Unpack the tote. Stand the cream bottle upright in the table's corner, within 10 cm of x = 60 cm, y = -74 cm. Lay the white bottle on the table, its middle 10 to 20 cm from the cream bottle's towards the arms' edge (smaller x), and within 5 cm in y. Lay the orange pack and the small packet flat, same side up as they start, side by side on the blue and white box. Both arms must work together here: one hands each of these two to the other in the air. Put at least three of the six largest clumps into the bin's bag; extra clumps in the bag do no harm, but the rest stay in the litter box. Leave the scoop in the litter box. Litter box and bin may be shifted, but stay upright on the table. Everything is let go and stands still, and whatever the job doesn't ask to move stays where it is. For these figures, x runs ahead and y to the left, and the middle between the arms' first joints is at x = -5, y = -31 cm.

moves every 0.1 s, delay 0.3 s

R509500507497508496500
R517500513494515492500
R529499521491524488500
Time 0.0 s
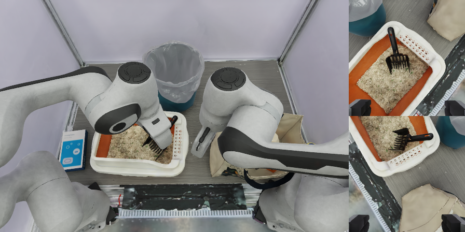C560 R524662325498600502552500585078e625579265 L476663332498600502561503421078e385579260

R535498526489529485500
R541497529488532484500
R544496529487533484500
R550494529488534485500
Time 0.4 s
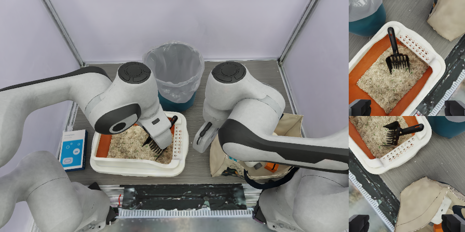C560 R530662328504600497564500577078e624579264 L476663332498600502561503421078e385579260

R554493529488535486500
R558491528489534488500
R559490526489533489500
R554490522490528491500
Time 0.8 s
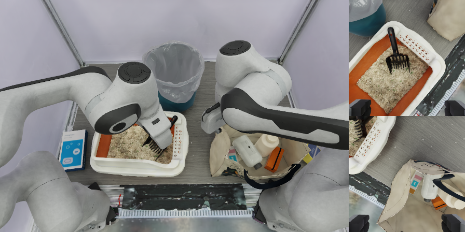C560 R543661336513597482585499552078e619577264 L476663332498600502561503421078e385579260

R547491518492524492500
R536493513493518493500
R528495509495514493500
R518497505496509494500
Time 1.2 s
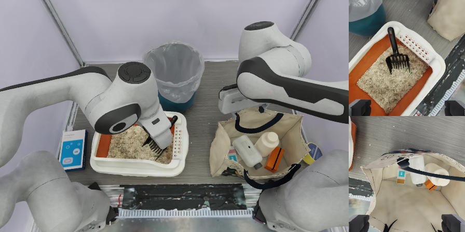C560 R560658343511594467597497523078e617577263 L476663332498600502561503421078e385579260

R511498503497505495500
R506499502498502496500
R505499502498501496500
R505500502498501496500
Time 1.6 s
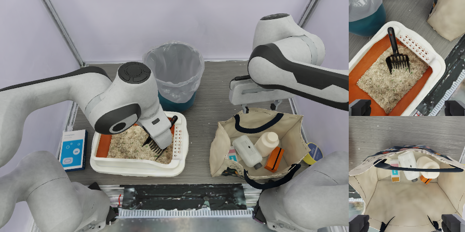C560 R567656345508592462599495510078e616577263 L476663332498600502561503421078e385579260

R505500502498501496500
R504500502499501497500
R503500502
R502500502
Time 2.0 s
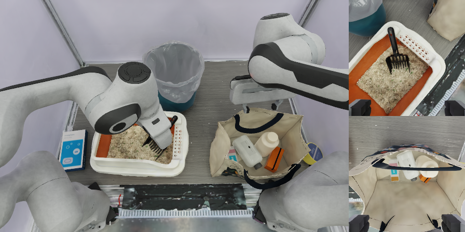C560 R568656345509592461599494509078e616577263 L476663332498600502561503421078e385579260

hold
hold
hold
hold
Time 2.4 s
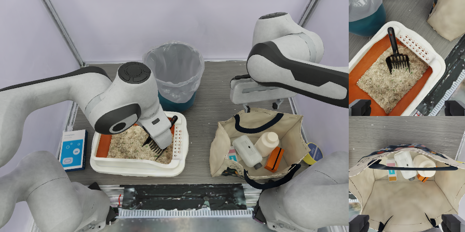C560 R568656346511591460599491508078e615576264 L476663332498600502561503421078e385579260

hold
R497503509510500498500
R495507519521500495500
R491509528531500494500
R488510529537499494500
R488510528539497495500
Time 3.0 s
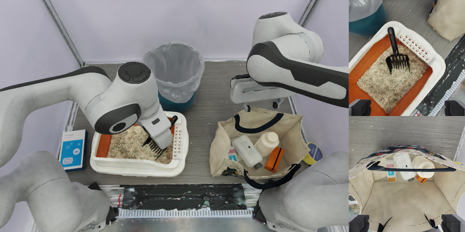C560 R569656348513592463599489507078e615576264 L476663332498600502561503421078e385579260

R489509527540496496500
R491509526540494497500
R492509525540492498500
R493509523539488498500
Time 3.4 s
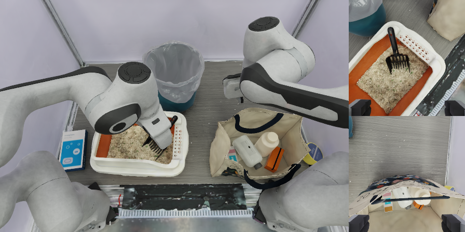C560 R565658359521598496598480504078e614577260 L476663332498600502561503421078e385579260

R494508521538485497500
R495507517535481496500
R495506514532479495500
R497503509527476493500
